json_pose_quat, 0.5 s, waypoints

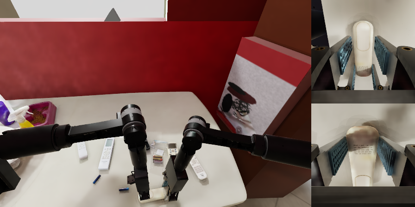R 362 -43 24, -4 18 -98, -99 -17 1, 43. L 346 47 84, 1 -2 -100, 99 16 0, 34. Base. Camera 108 1 730, 77 0 -64, 0 -100 0
{"right": {"position": [0.362, -0.043, 0.024], "rotation": [0.057, -0.761, 0.643, 0.072], "gripper": 0.043}, "left": {"position": [0.346, 0.047, 0.084], "rotation": [0.009, 0.647, 0.762, -0.005], "gripper": 0.034}, "base": [0.000, 0.000, 0.000]}

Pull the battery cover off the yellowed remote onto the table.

{"right": {"position": [0.360, -0.042, 0.023], "rotation": [0.058, -0.760, 0.643, 0.072], "gripper": 0.000}, "left": {"position": [0.346, 0.050, 0.072], "rotation": [0.001, 0.644, 0.765, -0.006], "gripper": 0.036}}
